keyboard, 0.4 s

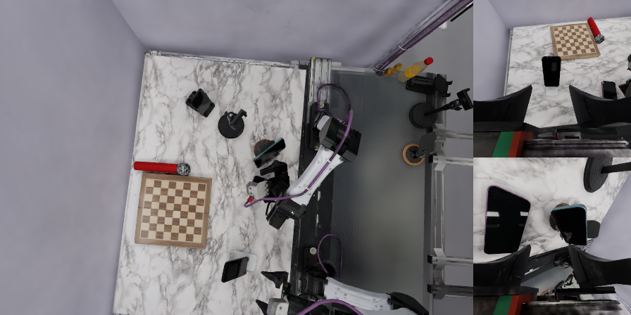R 153 966 22, -31 83 46, -14 -52 84, 87. L 79 813 -349, -91 38 17, 19 1 98, 87. Camera 1054, 0 100 8, 100 0 0

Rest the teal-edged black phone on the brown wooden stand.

R> a27 f8 s22 k10 e9 l6 L> x1
